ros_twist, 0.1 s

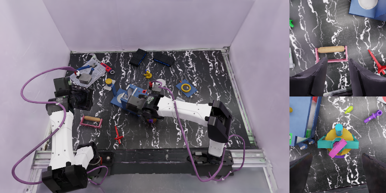R 211 6 134, 60 -12 -79, -22 -98 -1, 85. L 229 315 204, 62 -17 -77, -27 -96 0, 35. Camera -178 29 962, 50 1 -87, -1 -100 -1

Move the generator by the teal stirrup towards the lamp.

right_twist: {linear: {x: 0.000, y: 0.000, z: 0.000}, angular: {x: 0.00, y: 0.00, z: 0.00}}
right_gripper: {position: 0.086}
left_twist: {linear: {x: 0.000, y: 0.000, z: 0.000}, angular: {x: 0.00, y: 0.00, z: 0.00}}
left_gripper: {position: 0.035}
